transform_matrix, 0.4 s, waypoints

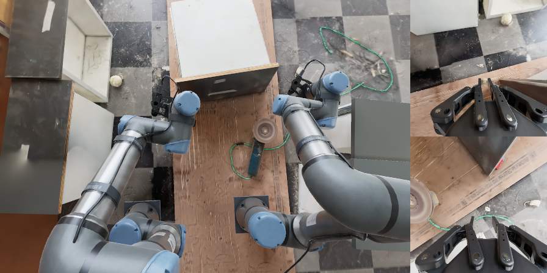R 517 -487 133, 5 4 -100, 84 -54 2, 46. L 459 104 206, 9 32 -94, 97 -24 1, 18. Camera 263 -23 1095, 11 -3 -99, -4 -100 2
right matrix: 0.542 0.839 0.050 0.517 0.838 -0.544 0.037 -0.487 0.059 0.022 -0.998 0.133; gripper: 0.046
left matrix: 0.222 0.971 0.088 0.459 0.916 -0.239 0.321 0.104 0.333 0.009 -0.943 0.206; gripper: 0.018

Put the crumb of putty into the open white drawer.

right matrix: 0.423 0.906 0.001 0.538 0.906 -0.423 -0.001 -0.513 0.000 0.001 -1.000 0.064; gripper: 0.047
left matrix: 0.232 0.961 0.148 0.549 0.809 -0.275 0.519 0.205 0.540 0.000 -0.842 0.178; gripper: 0.000
